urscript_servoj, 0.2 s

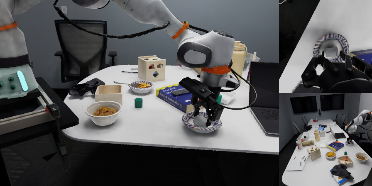R joints -40 71 -3 -61 13 127 -42, 564 -472 35, 2 14 -99, 13 98 14, 68. Camera -61 -921 449, 54 75 -38, 82 -58 0
servoj([-0.6922, 1.2357, -0.0545, -1.0572, 0.2206, 2.2196, -0.7362])
rq_move(55)

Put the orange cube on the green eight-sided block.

servoj([-0.6844, 1.1109, -0.0575, -1.2167, 0.2231, 2.2448, -0.7397])
rq_move(56)
